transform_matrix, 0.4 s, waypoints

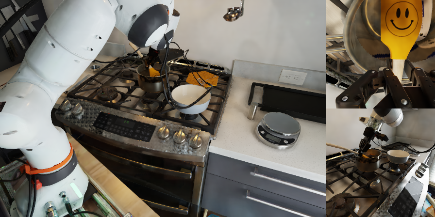R 627 254 144, 5 50 -87, -100 10 0, 29. Camera -78 -522 640, 58 56 -60, 69 -73 -2
matrix: -0.085 -0.995 0.048 0.627 -0.862 0.098 0.497 0.254 -0.499 0.001 -0.867 0.144; gripper: 0.029

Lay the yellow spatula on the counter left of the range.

matrix: -0.085 -0.995 0.047 0.625 -0.863 0.097 0.495 0.255 -0.497 0.001 -0.868 0.154; gripper: 0.000
